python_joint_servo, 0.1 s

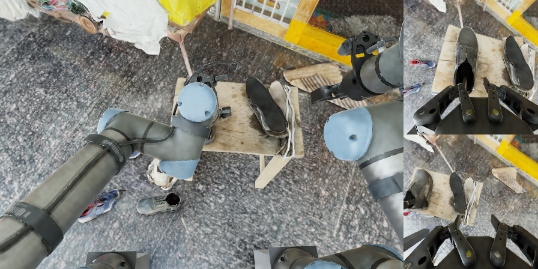R joints -79 -74 -111 -67 90 1, 465 -350 741, 29 4 -96, 15 -99 0, 77. L joints -112 -94 -115 -39 91 -29, 472 -30 619, 35 -12 -93, 8 -98 16, 47. Camera 134 7 1292, 39 -2 -92, -3 -100 1
right.servo_j([-1.382, -1.296, -1.943, -1.175, 1.563, 0.023])
right.gripper.move(0.077)
left.servo_j([-1.955, -1.634, -2.014, -0.681, 1.594, -0.508])
left.gripper.move(0.047)

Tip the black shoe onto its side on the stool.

left.servo_j([-1.955, -1.644, -2.021, -0.665, 1.594, -0.507])
left.gripper.move(0.030)
